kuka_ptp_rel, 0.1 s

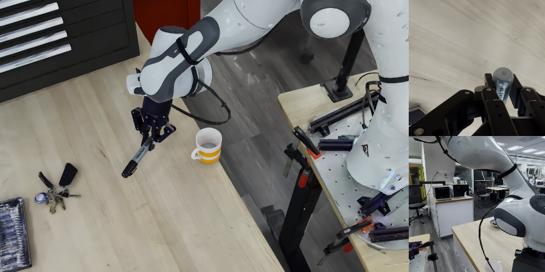R joints -31 31 3 -117 47 150 -108, 570 -249 65, 33 25 -91, -62 78 -1, 21. Camera 669 538 1207, -18 -55 -82, -95 32 0

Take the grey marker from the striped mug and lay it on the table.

PTP_REL {A1 -0.36, A2 0.80, A3 0.35, A4 0.63, A5 0.29, A6 -0.03, A7 -0.41}
GRIP(0.3)
